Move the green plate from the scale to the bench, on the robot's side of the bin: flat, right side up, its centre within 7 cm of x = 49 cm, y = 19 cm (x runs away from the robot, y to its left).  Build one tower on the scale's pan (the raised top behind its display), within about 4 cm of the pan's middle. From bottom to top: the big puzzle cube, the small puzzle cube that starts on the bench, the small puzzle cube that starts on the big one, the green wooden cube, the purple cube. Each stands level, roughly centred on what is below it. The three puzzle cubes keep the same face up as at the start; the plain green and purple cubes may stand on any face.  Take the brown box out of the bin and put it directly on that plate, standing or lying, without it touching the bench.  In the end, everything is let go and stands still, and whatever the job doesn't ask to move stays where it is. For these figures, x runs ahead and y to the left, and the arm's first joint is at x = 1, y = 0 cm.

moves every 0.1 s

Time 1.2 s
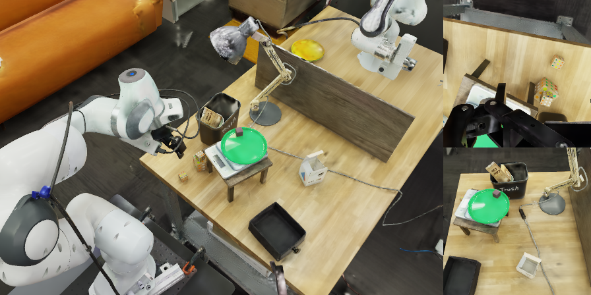C553 R458747426517598501417514554087e401651319

R502510507501503500500
R504519514501506500500
R508537528503515500500
R511552538504523500500
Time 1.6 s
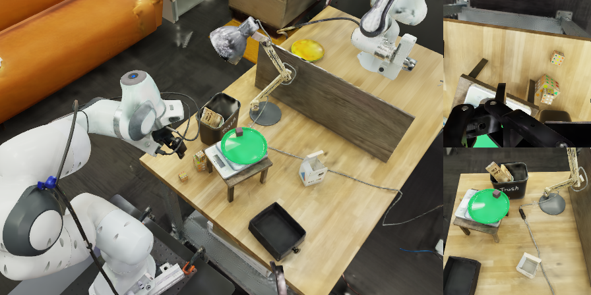C553 R459752430518598502422513561087e404649325

R513561544504530500500
R513565547504534500500
R513560546506532497500
R513553546508528494500
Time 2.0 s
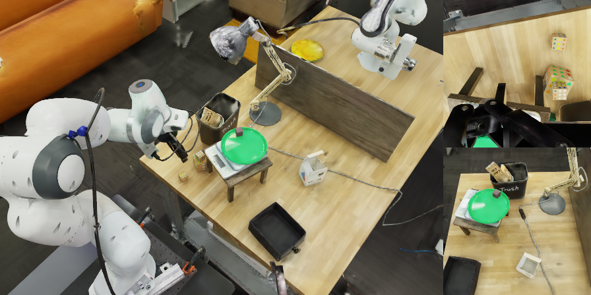C553 R462769441522597502444511582087e411643347

R511546543510523492500
R509540539511519492500
R508536536512514492500
R507533535512510492500
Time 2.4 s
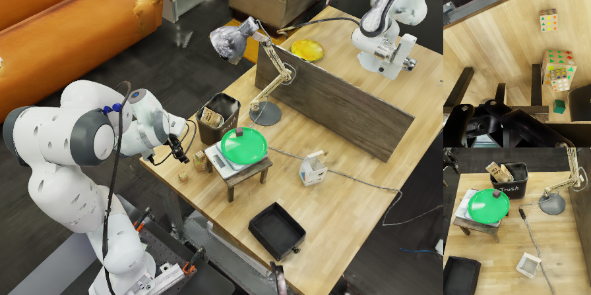C553 R465780449532594506459509591087e420642362

R507532534511506493500
R506532535511503494500
R506530534509502496500
R506528531507502497500
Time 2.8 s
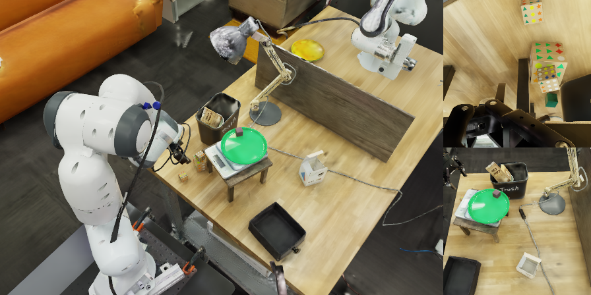C553 R466790457541590515462502592087e438645372

R506519524504502498500
R506511517502502499500
R505504511
R504499508
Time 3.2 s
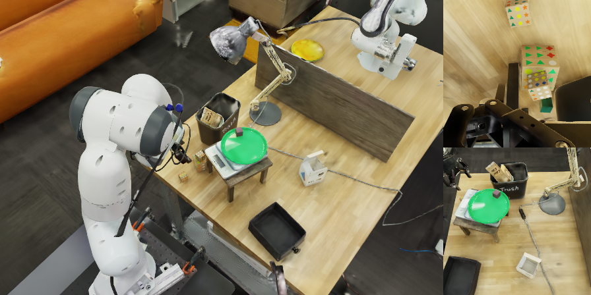C553 R466794461540590516463500593087e447648377

R504498506501501497500
R504497504501501497500
R503498503
R503499502
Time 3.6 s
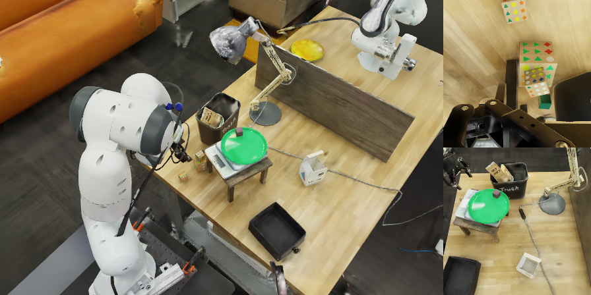C553 R467794462542589516464500593087e447648377

R503500501
hold
hold
hold
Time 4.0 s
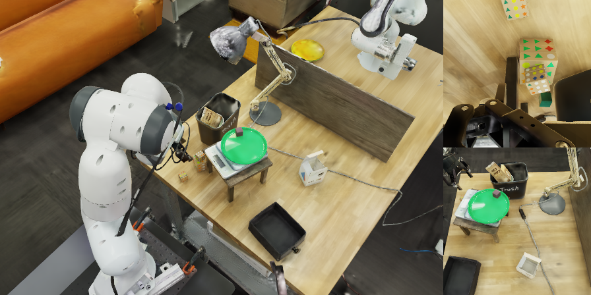C553 R468794462543589516464500593087e448648377

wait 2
R502506501
R504511502
R509523504
R513533506
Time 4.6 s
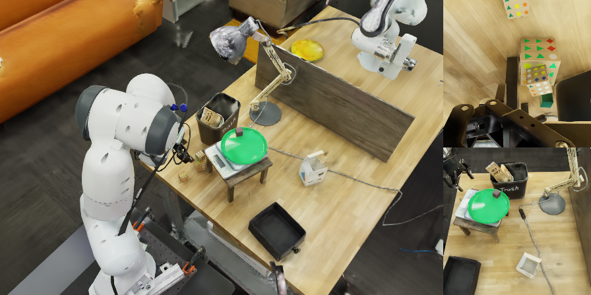C553 R469796462544588517464500593087e449649378

R515541508
R516547509
R514544510500501503500
R512539510
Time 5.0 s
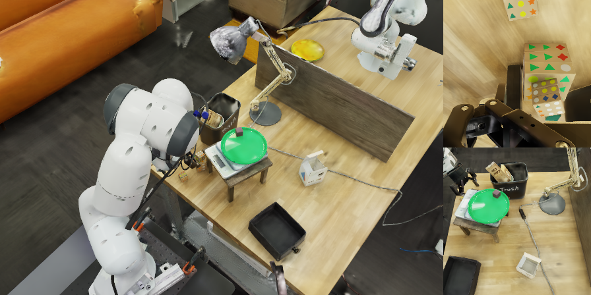C553 R474807463544588516464501593087e461657385

R509530509
R507523508
R503513506500500501477
R501506505500500501477
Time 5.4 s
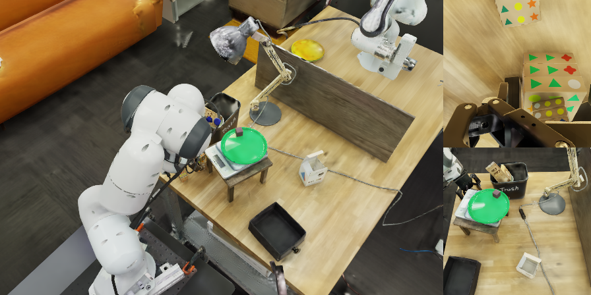C553 R477815465542589516465500594078e468664389

R499501503501500500481
R499498502501500500491
R499497501
R499498500
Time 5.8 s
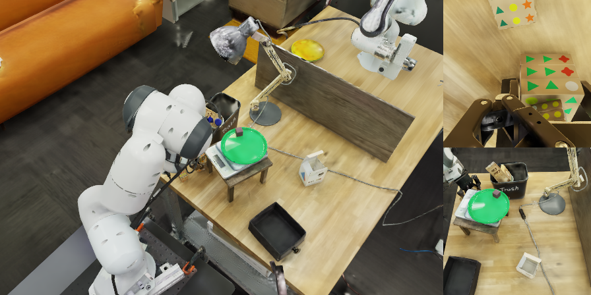C553 R477816466542589516465500594064e468665390

R499498500
R499498500
R500498500
R500498500
R500498500
R500498500500500500460
R500498500500500500460
R500498500500500500460
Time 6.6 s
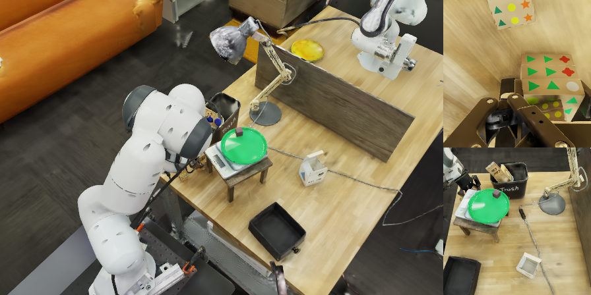C553 R477816466542589516465500594056e468665390

R500499499500500500460
R496490498500500500460
R492482497500500500460
R485471494
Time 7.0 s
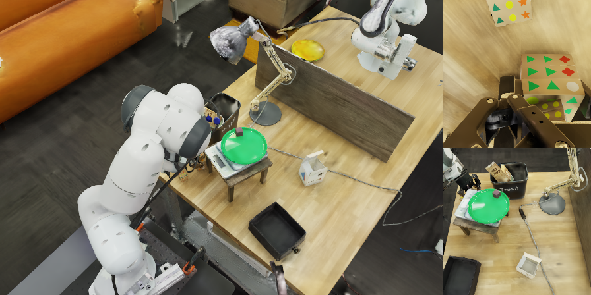C553 R477814467542589517465499594056e467663389

R479462491
R473460485499504500490
R471462479498508499490
R474471471498515499490
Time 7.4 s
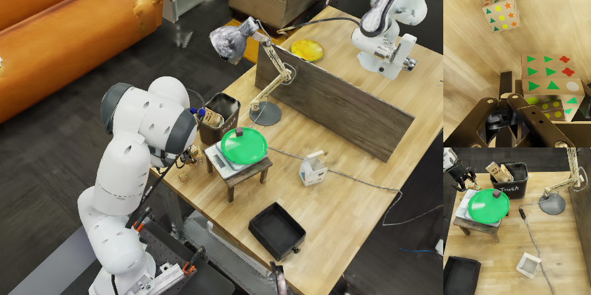C553 R471806465542589515470498595056e459657386

R480479465497519499490
R491487458497525498490
R500491455498528498490
R507496451498530498490
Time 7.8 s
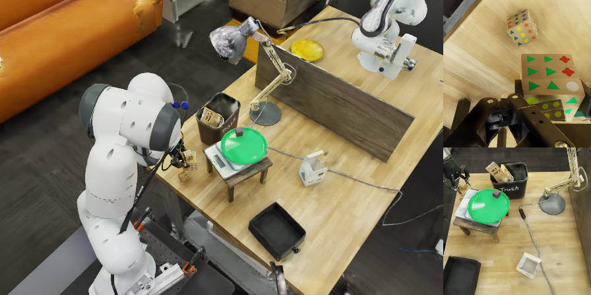C553 R466801457544590505492498600056e450651382

R511499449498531499490
R515505445498531499490
R518510442498530500490
R516518449498526500490
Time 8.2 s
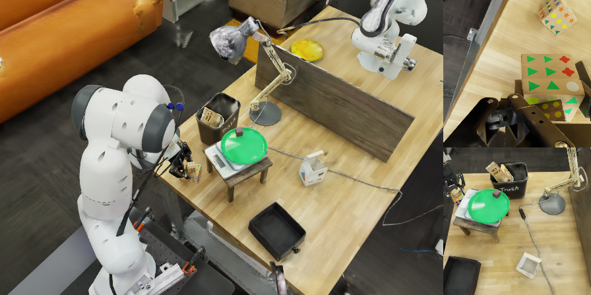C553 R471802442544589490526498597056e448649379

R512524457498522500490
R506529471497515501490
R501533483497509501490
R499534492497504501490
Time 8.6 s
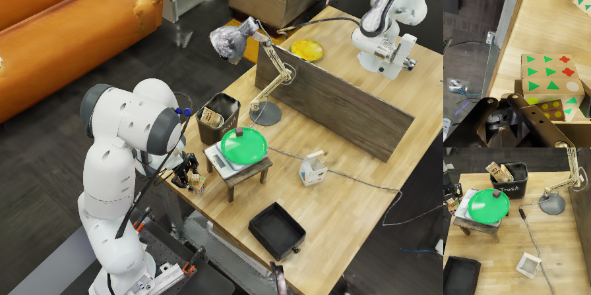C553 R475807433542589483540498592056e451650380

R498532497
R498525501
R498517502
R499511502e509509509
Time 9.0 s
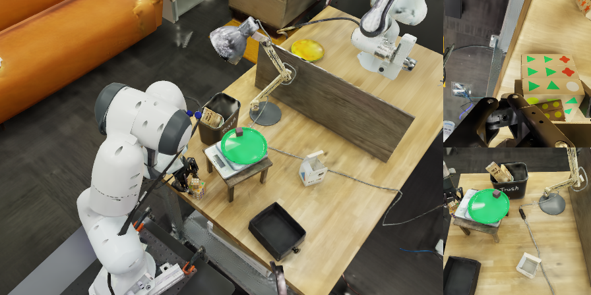C553 R474813433541589482542499591056e457655384

R500507501
R500506501
R500506500
R500505500
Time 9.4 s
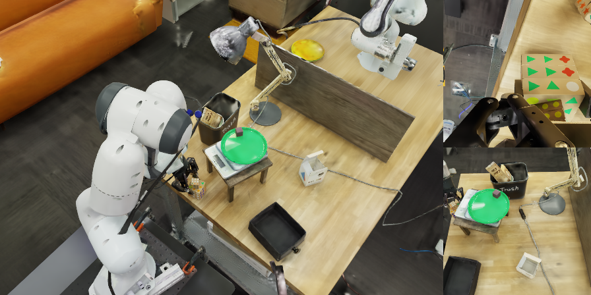C553 R474814433542589481542499591056e457655385

R500505500
R500503500
hold
hold
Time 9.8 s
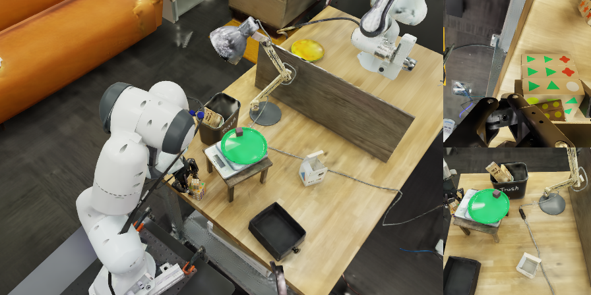C553 R474815433541589481542500591056e458656386

hold
hold
hold
R500498499501500500530
R500498500501500500530
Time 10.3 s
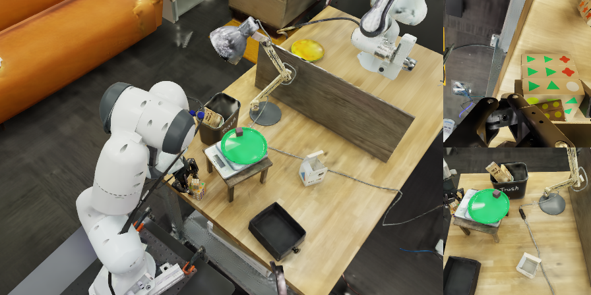C553 R474815433541589481542500591060e458656386

R495487502501500500530
R490477504500500500522
R481458508500500501512
R474442509
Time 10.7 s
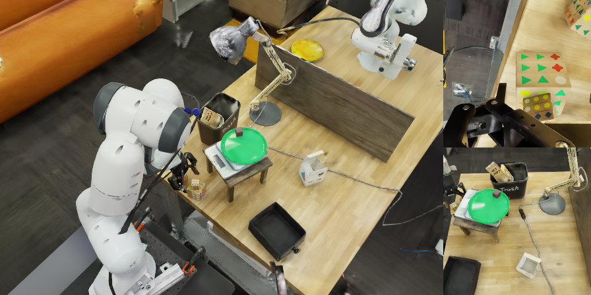C553 R470810436540590481543500590085e454654384

R479439504500498502500
R488443497501496503500
R504450487503493512500
R514457482506491522500
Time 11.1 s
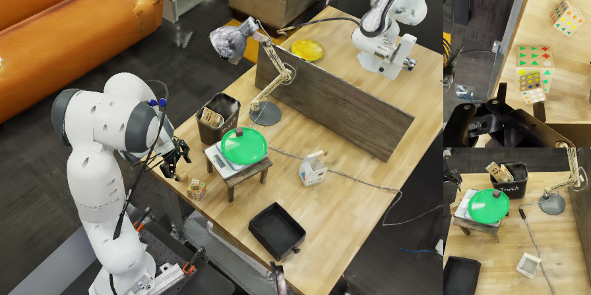C553 R465795439534592482540503591085e438645374

R526460480509487530488
R534460481512483535488e459489458
R540460483516477537480e476492463
R542459486520473540489e493495470
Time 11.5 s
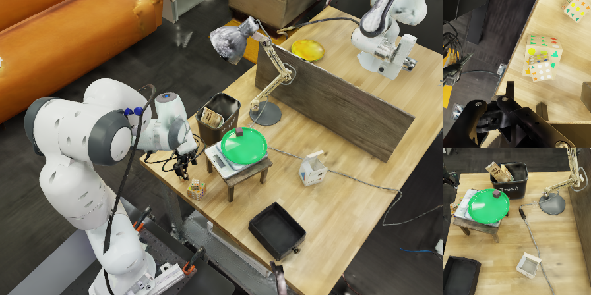C553 R473787434512598486531509595066e429642365

R544460489526467539478e505496475
R546460490530463537488e516498480
R549460494536460533477e523499485
R554460497542458529487e531501490
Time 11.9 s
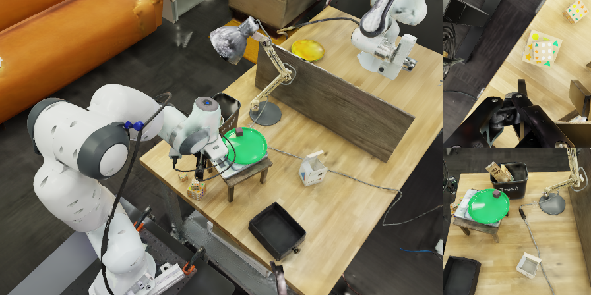C553 R483781430487599499509502600045e430641360

R559463500548458524476e541504496
R565466502552460521485e552507503
R573472504555462518488e570514513
R582477505557465517500e588523521
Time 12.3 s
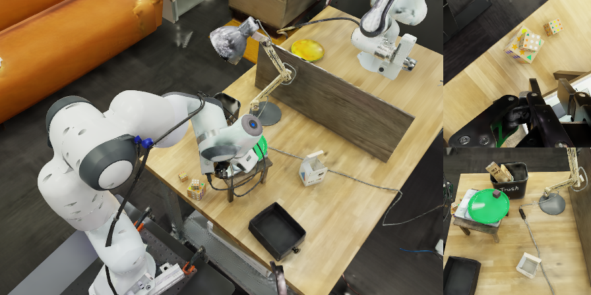C553 R493772428464590523484470594025e439643359

R598484507555468516500e611538529
R611492508552472515500e630556531
R617502510543478514500e634570528
R612513512533483512500e628583523
